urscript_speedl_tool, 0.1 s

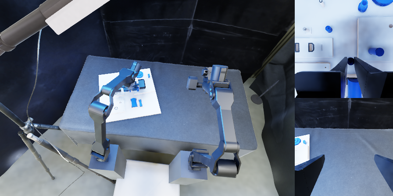R 296 667 502, 5 64 76, 100 2 -8, 86. L -100 879 591, -9 95 30, 98 4 18, 10. Camera 952, 1 86 51, 100 -2 0

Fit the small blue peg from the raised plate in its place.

speedl(in_tool([0.000, 0.000, 0.000, 0.00, 0.00, 0.00]), a=5) # right
rq_move(0) # right
speedl(in_tool([-0.110, -0.133, 0.003, 0.08, -0.12, 0.03]), a=5) # left
rq_move(255) # left
